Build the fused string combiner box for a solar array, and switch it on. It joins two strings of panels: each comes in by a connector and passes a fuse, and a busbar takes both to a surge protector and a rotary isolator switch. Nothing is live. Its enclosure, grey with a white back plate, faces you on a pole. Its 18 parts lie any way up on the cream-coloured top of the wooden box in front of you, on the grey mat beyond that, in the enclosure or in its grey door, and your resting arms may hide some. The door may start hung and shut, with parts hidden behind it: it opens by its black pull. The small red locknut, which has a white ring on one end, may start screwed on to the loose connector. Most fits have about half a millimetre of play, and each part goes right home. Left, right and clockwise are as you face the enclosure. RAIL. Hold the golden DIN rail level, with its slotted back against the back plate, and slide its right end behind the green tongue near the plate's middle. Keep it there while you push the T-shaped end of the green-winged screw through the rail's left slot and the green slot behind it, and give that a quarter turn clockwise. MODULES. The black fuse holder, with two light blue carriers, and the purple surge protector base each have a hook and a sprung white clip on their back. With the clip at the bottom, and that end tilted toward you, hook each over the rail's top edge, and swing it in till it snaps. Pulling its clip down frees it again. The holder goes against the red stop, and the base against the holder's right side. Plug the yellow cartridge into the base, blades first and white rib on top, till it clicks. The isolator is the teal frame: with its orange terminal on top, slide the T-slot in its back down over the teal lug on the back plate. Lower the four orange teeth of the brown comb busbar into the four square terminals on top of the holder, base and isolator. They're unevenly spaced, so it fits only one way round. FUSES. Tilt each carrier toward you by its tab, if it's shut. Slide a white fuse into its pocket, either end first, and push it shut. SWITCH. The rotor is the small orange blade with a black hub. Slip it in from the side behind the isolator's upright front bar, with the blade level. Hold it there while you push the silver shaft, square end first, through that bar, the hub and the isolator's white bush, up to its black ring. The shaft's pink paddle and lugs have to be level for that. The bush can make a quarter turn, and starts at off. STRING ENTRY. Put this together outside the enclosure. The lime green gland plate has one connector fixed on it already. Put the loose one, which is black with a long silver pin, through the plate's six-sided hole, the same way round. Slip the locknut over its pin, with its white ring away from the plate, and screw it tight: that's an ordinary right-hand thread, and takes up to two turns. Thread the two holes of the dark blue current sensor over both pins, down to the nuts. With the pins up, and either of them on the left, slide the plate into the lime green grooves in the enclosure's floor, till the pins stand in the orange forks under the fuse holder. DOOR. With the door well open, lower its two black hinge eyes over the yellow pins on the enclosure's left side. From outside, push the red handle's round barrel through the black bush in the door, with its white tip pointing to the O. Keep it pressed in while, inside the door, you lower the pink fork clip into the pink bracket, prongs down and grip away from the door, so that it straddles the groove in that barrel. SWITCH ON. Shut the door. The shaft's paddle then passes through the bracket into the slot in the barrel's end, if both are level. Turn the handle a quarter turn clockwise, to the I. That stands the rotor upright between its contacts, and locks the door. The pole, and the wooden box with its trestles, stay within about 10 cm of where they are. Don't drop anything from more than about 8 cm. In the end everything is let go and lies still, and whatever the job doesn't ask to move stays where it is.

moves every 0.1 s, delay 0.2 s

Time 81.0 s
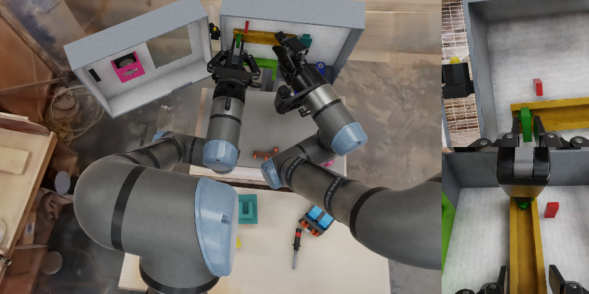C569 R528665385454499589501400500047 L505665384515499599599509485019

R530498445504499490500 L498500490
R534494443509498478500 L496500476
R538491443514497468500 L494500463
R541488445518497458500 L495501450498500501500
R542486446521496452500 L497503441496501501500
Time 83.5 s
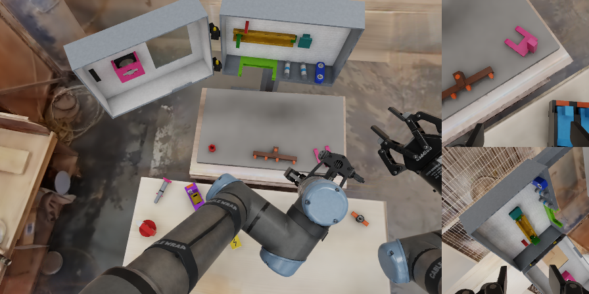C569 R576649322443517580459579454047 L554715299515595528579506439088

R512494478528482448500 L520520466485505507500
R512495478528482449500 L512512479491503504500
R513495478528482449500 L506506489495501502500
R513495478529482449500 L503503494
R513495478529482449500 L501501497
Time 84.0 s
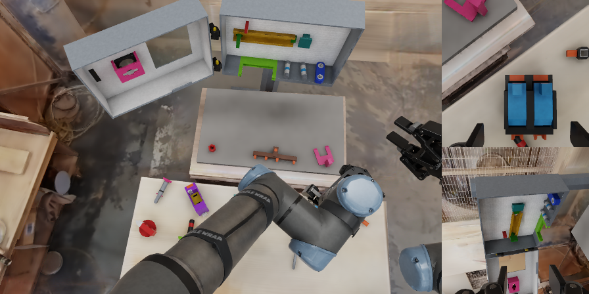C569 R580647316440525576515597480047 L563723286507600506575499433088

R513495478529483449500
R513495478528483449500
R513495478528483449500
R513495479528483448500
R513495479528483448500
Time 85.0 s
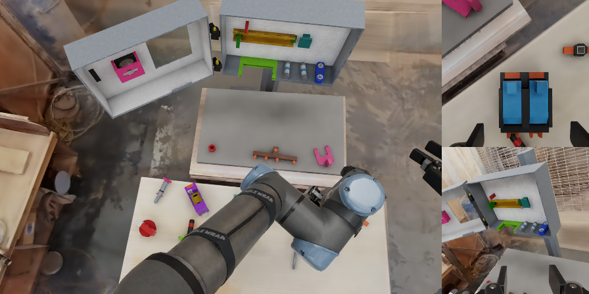C569 R588643303448539576585527545047 L564724285506600504575498434088

R503500495507495486500
R502501497504498493500
R501501499502499496500
hold
hold
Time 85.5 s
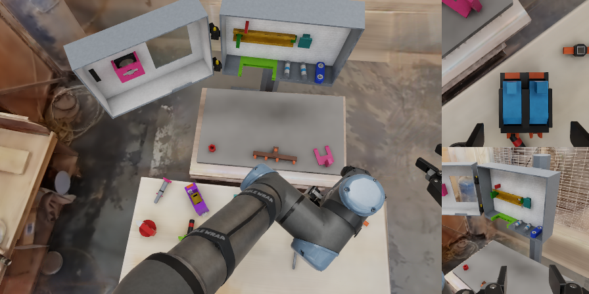C569 R590642300451541577585501553047 L564724285506600505575498434088

hold
hold
hold
hold
L501506500
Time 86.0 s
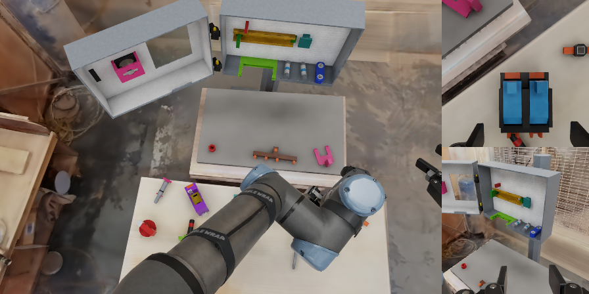C569 R590642300451541577584499554047 L564724285506600505575498433088

L502512500
L504523501500501501500
L505535501
L505542501
L505546502
L504543502
L503538501
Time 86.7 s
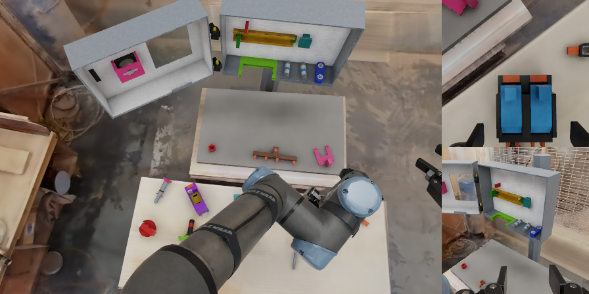C569 R590642300451541577584500553047 L565730285506600505574499433088

L502529501
L502522501
L502514500
L501509500
L501506500501500500460
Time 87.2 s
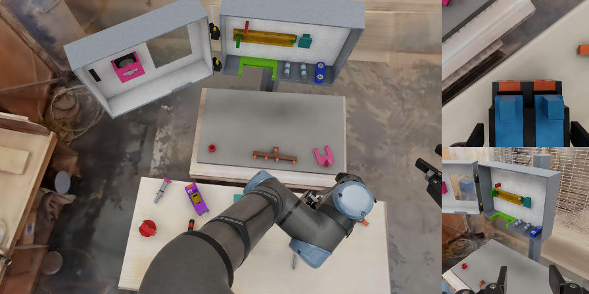C569 R590643300451541577584500554047 L565740286506600505574499433088

L501504500501500500460
L501503500500500500460
L500503499
L500503499500500500460
L500503499500500500460
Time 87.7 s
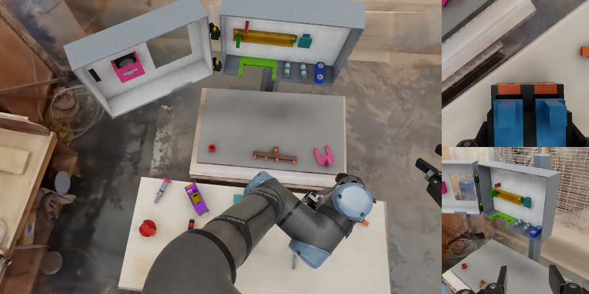C569 R590643300451541577584500554047 L566742286506600505574499433073

L500503499500500500460
L499502499500500501460
L499503498
L499503498
L499502498
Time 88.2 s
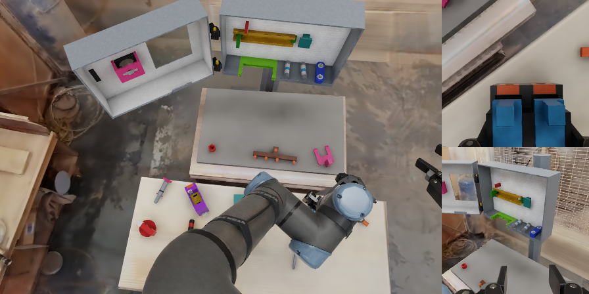C569 R590643300451541577584500554047 L566742286506600506574500433074

L499502499
L499502499
L499502499
L499497499
L499492499
L499477499
L500462499
L499447504502499498490
L497438508503498498490
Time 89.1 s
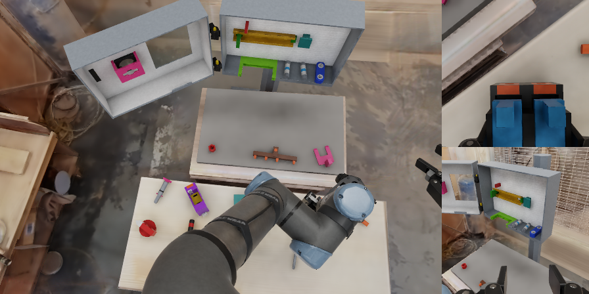C569 R590643300451541577584500554047 L565740285505600505574500433074

L488435525510496494490
L477434539516493491490
L468435554523490489490
L462435564528488486490
L458435570530487485490
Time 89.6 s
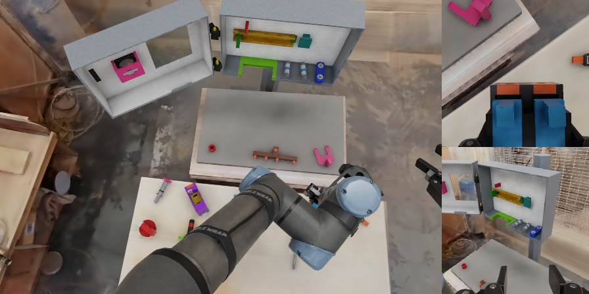C569 R590643300451541577584500554047 L563724290508599512576502435074

L455435572532487485490
L454434573532487484490
L453434574533487484490
L453434574533486484490
L453433574533486484490
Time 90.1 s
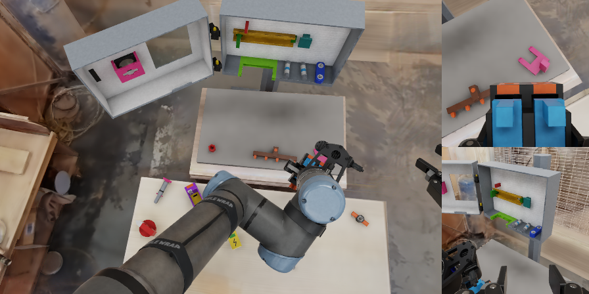C569 R590643300451541577584500554047 L549703313519587546585509449074

L453433574533486484490
L452433573533486484490
L452435573532486485490
L451436572532486485490
L452436572532486485490
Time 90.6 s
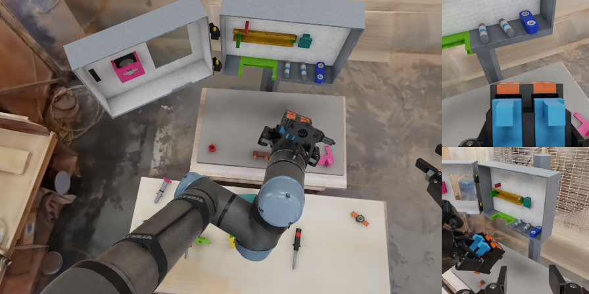C569 R590643300451541577584500554047 L537686333523565573592509463074

L452435573533487485490
L458441571529488486490
L464448569526490488490
L476462564519492491490
L487475560513495494490
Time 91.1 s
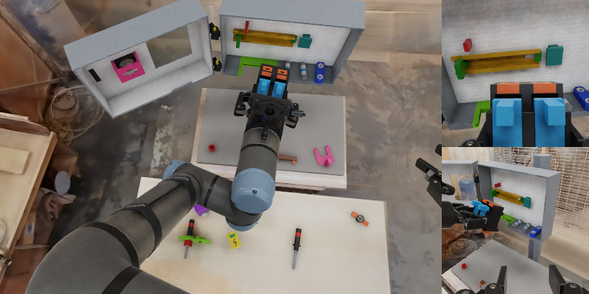C569 R590642300451541577584500554047 L521666356518531593598504480074

L494485548507497496490
L499491538504498498490
L501495525
L501497516
L501498509
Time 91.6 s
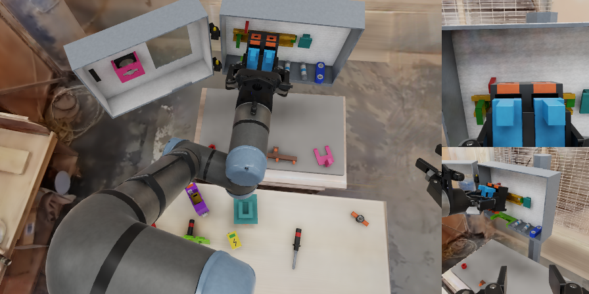C569 R590642300451541577584500554047 L518660370515521597599501485074

L500499505
L500499503
hold
hold
hold
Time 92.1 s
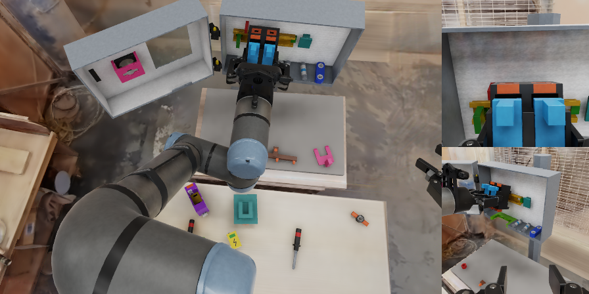C569 R590642300451541577584500554047 L518660373515520597599501485074

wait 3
L500500501
L500500503
L501501506499500500490
L501501507
L501501508
L501501507
L501501506
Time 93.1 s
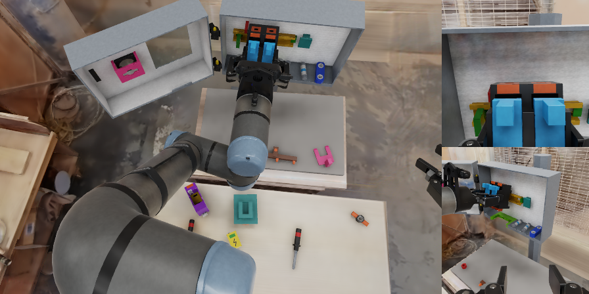C569 R590642300451541577584500554047 L518660375514520597599501485074

L501502504
L501503502
L501504501
L501504501
L501504501502500500490
